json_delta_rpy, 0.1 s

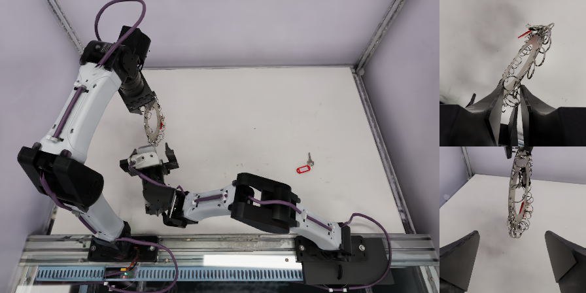R 256 222 169, 97 23 10, 23 -97 0, 87. L 349 238 247, 39 18 -90, 50 -86 4, 22. Camera -122 9 848, 49 1 -87, 0 -100 -1

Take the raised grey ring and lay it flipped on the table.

{"right": {"position": {"x": 7.2, "y": 1.3, "z": 0.6}, "rotation": {"roll": -0.2, "pitch": -0.1, "yaw": 0.0}}, "left": {"grip": 0.00}}
